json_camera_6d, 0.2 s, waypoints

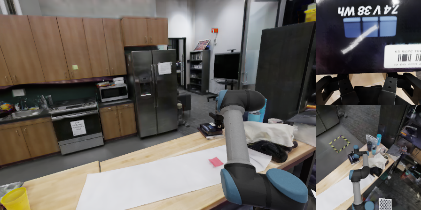R 549 222 1367, 7 95 29, -14 -28 95, 55. Camera 677, -6 -95 -30
{"arm": {"position": [0.549, 0.222, 1.367], "rotation": [-0.988, 0.106, -0.115, -0.141, -0.277, 0.950], "gripper": 0.055}}

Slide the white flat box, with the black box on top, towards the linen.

{"arm": {"position": [0.530, 0.219, 1.367], "rotation": [-0.982, 0.114, -0.150, -0.177, -0.285, 0.942], "gripper": 0.055}}
